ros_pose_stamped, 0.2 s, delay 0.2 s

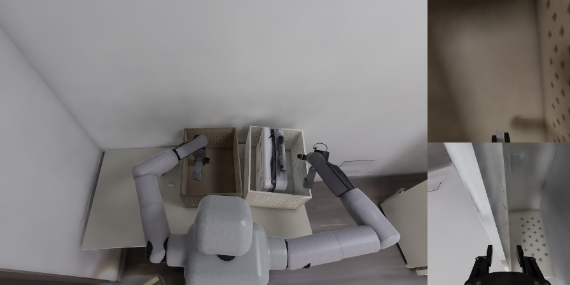R 501 -420 220, 55 -11 -83, 20 98 0, 39. L 524 131 70, 13 0 -99, 9 100 1, 11. Camera -115 29 1286, 54 3 -84, 4 -100 -1
right_pose: {position: {x: 0.5013, y: -0.4200, z: 0.2199}, orientation: {x: 0.095, y: 0.952, z: -0.028, w: 0.290}}
right_gripper: {position: 0.0387}
left_pose: {position: {x: 0.5243, y: 0.1305, z: 0.0705}, orientation: {x: 0.047, y: 0.997, z: 0.001, w: 0.064}}
left_gripper: {position: 0.0113}

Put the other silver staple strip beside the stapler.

right_pose: {position: {x: 0.5014, y: -0.4199, z: 0.2200}, orientation: {x: 0.094, y: 0.952, z: -0.028, w: 0.290}}
right_gripper: {position: 0.0398}
left_pose: {position: {x: 0.5131, y: 0.1358, z: 0.1878}, orientation: {x: 0.050, y: 0.995, z: 0.000, w: 0.085}}
left_gripper: {position: 0.0000}
